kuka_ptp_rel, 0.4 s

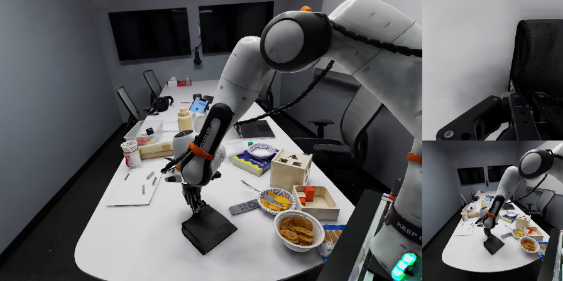R joints 9 49 8 -106 -10 153 -64, 578 176 22, -4 1 -100, -100 8 4, 9. Camera 65 522 624, 68 -60 -43, -69 -72 -8

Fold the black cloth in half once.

PTP_REL {A1 0.01, A2 0.04, A3 0.04, A4 0.07, A5 -0.28, A6 -0.14, A7 0.59}
GRIP(0.2)
